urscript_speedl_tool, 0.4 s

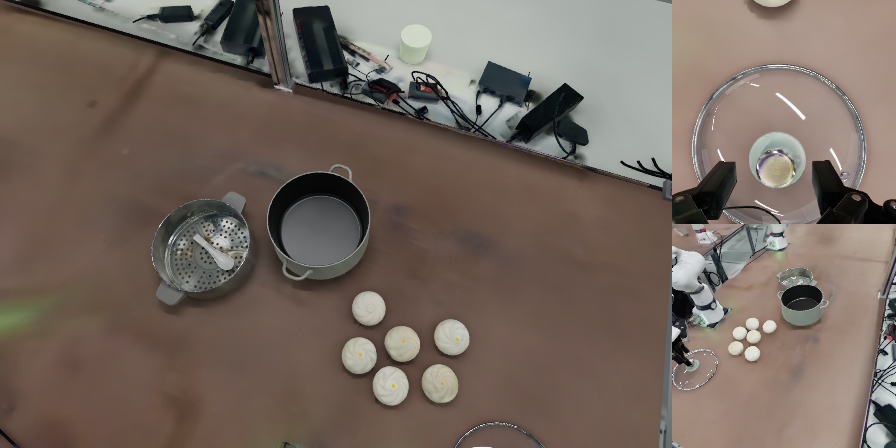R 337 849 -212, -4 100 5, 87 1 50, 64. Camera 953, -1 93 36, 100 1 0

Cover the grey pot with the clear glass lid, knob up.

speedl(in_tool([0.003, 0.002, 0.022, 0.00, 0.01, -0.01]), a=5)
rq_move(2)
